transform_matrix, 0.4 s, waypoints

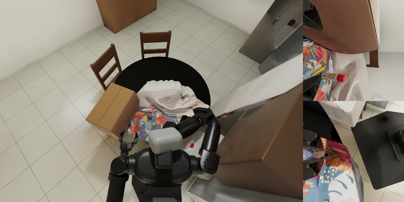R 262 -50 29, 0 0 -100, 35 94 -1, 18. L 271 242 200, 96 -11 -25, -11 -99 -1, 92. Camera -36 59 1340, 46 1 -89, 2 -100 0
right matrix: -0.935 0.354 -0.004 0.262 0.354 0.935 -0.004 -0.050 0.002 -0.005 -1.000 0.029; gripper: 0.018
left matrix: 0.248 -0.111 0.962 0.271 -0.038 -0.994 -0.105 0.242 0.968 -0.011 -0.251 0.200; gripper: 0.092

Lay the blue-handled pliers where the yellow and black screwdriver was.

right matrix: -0.936 0.351 -0.004 0.262 0.352 0.936 -0.001 -0.049 0.004 -0.003 -1.000 0.016; gripper: 0.007
